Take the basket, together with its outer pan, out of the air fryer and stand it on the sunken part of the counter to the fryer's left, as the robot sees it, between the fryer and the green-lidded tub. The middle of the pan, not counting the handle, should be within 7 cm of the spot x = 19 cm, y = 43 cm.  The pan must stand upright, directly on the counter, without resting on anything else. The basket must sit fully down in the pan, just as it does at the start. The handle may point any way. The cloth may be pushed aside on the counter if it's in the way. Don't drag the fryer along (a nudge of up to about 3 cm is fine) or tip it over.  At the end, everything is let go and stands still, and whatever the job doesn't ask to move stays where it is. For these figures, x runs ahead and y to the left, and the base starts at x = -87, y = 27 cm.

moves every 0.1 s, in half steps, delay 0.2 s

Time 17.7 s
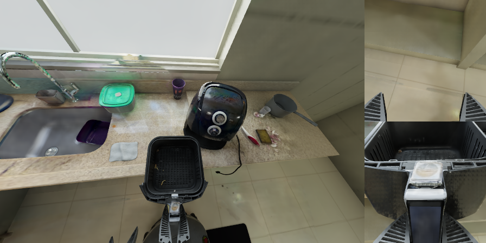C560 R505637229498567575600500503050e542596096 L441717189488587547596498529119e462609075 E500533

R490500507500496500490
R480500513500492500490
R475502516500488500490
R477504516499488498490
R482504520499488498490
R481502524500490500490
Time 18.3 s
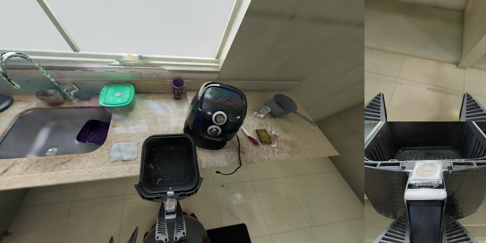C560 R501637232493566574600500509050e542597100 L441717189488587547596498529119e462609075 E500533

R484502525500490500490
R484502525500490500490
R486502525501492498490
R488502528501494498490
R488502528498494499490e507510542
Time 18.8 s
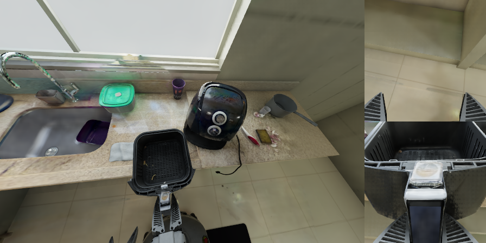C560 R496636238487566574599501517050e542599108 L441717189488587547596498529119e462609075 E500533

R490502528500494500490e510512545
R495500532
R497502532501498498490
R491500531
R492500529500496500490
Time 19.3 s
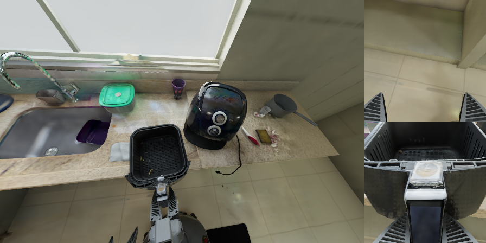C560 R493637244484566573598500521050e543600116 L441717189488587547596498529119e462609075 E500533

R492500529e507504540
R492500529e507504540
R500500535
R500498535500500500490
R495498532
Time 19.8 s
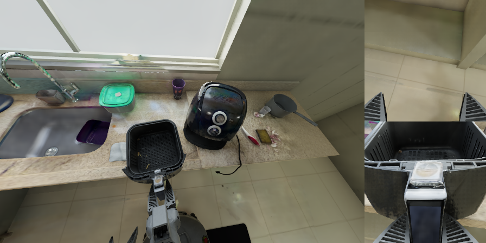C560 R490637251483567573597500523050e542600124 L441717189488587547596498529119e462609075 E500533

R493498531
R495502532
R495500532e506500535
R495498532e508500536
R502498536
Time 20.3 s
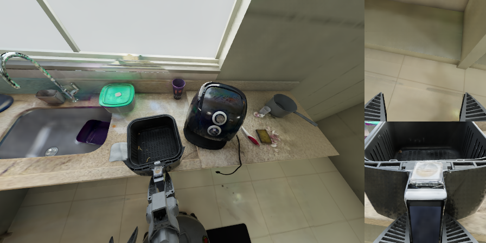C560 R488637258481567572597501524050e541599131 L441717189488587547596498529119e462609075 E500533

R502498536
R498498535
R496498534
R498500535
R497500532
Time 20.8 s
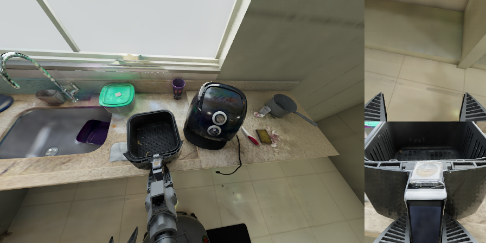C560 R487637266482567572597500524050e541597139 L441717189488588547596498529119e462609075 E500533

R499500533
R499502533e513496535
R498502535e515496536
R504502537
R504500537
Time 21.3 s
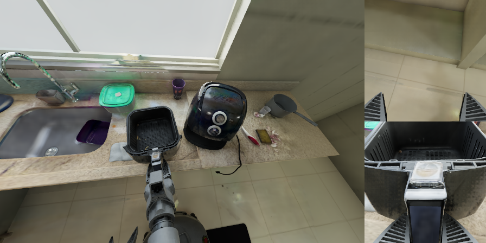C560 R485638272481567572597501524050e542595146 L441717189488588547596498529119e462609075 E500533

R499502533
R501504534
R504506537
R504506537502500499490
R506504537e512492531
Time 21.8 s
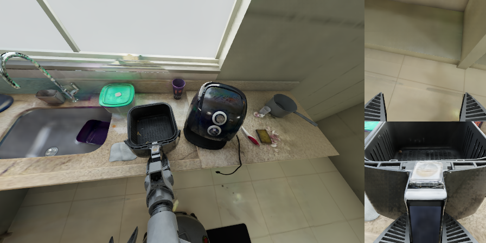C560 R483640279481567572597501524050e542593152 L441717189488588547596498529119e462609075 E500533

R506504535
R506506535
R504506535
R503506534498500499490
R506504537
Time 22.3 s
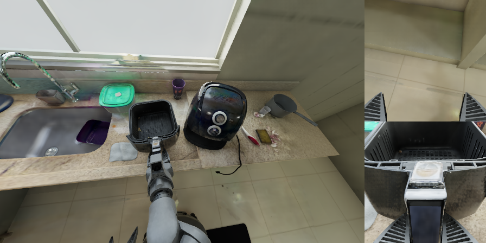C560 R483642286481567572597500525050e543590158 L441717189488588547596498529119e462609075 E500533

R508502538
R508504538500502500490
R508506536
R508504536498504499490
R508502536e499470533
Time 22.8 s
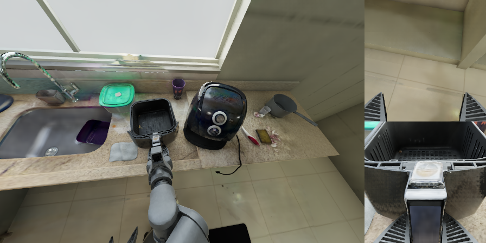C560 R482645293481569570597501525050e542585164 L441717189488588547596498529119e462609075 E500533

R505500533e499472531
R507498527500502500490
R509502526
R504502522
R504500522
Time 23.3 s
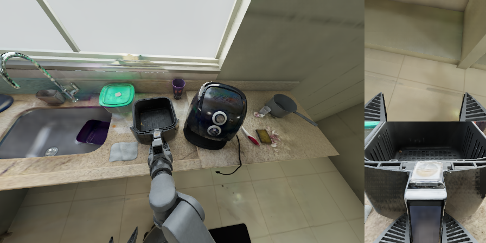C560 R483648299483570569597501523050e540579170 L441717189488588547596498529119e462609075 E500533

R505500520
R503500520501502498490
R501500517
R499496516
R501496517
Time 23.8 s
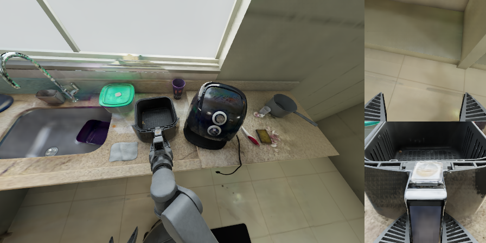C560 R483650302484571569597500522050e539575173 L441717189488588547596498529119e462609075 E500533

R504496514
R503496511
R502500509
R500502506
R501500504
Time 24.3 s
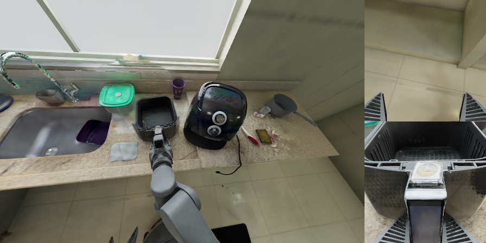C560 R483651304484571569597500522050e537571174 L441717189488588547596498529119e462609075 E500533

R503500505e507498506
R503502505e506498508
R510502507
R512504508
R507506504
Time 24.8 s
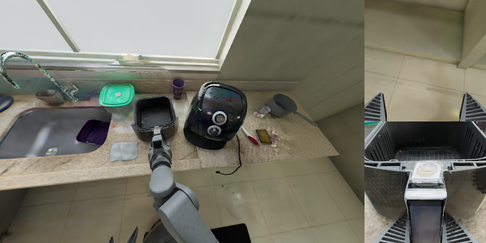C560 R482651304483570569597500523050e537571175 L441717189488588547596498529119e462609075 E500533

R506506502
R502506501
R502508501
R502510499
R505510497
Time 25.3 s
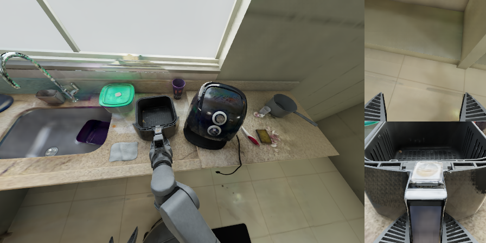C560 R483652305484570570598501522050e537570175 L441717189488588547596498529119e462609075 E500533

R505510497
R506508495
R506508495
R507508496
R509510498
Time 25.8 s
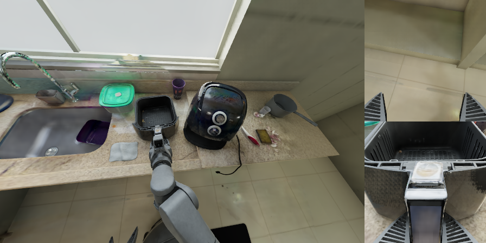C560 R482652305483569570597501522050e536569175 L441717189488588547596498529119e462609075 E500533

R509508498
R507508496
R507506496
R505506497
R505506497
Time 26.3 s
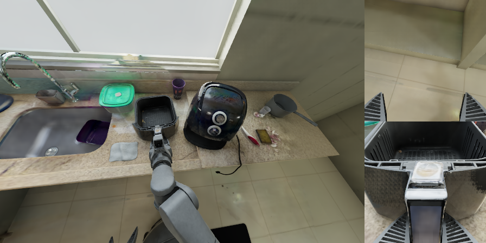C560 R483652305483569570597500523050e536569175 L441717189488588547596498529119e462609075 E500533

R502504499
hold
hold
R501502498498500499535
R501502498498500499535
